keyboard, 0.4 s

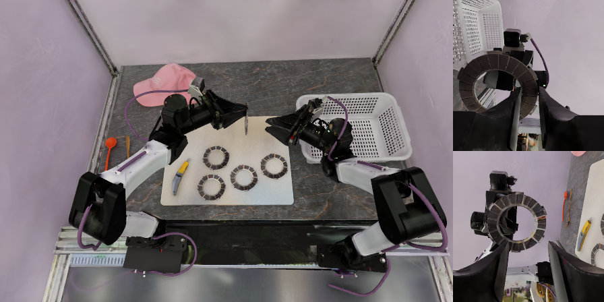R 88 716 449, -81 -3 58, 2 100 8, 47. L 1 660 466, 88 6 48, 6 -100 0, 19. Camera 945, -6 89 45, 100 6 0

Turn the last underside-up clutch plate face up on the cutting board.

R> r1 s1 L> d22 f4 s9 k1 e3 x19
